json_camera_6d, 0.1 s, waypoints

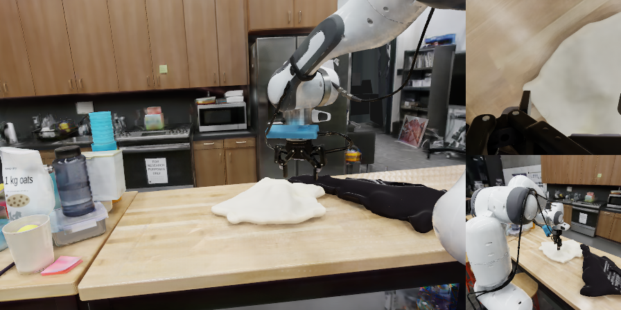R 201 72 889, 9 97 22, -85 -5 52, 89. Camera 431, -6 -97 -24
{"arm": {"position": [0.201, 0.072, 0.889], "rotation": [-0.517, 0.236, -0.823, -0.852, -0.046, 0.522], "gripper": 0.089}}

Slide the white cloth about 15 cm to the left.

{"arm": {"position": [0.190, 0.073, 0.908], "rotation": [-0.594, 0.233, -0.770, -0.802, -0.095, 0.590], "gripper": 0.089}}
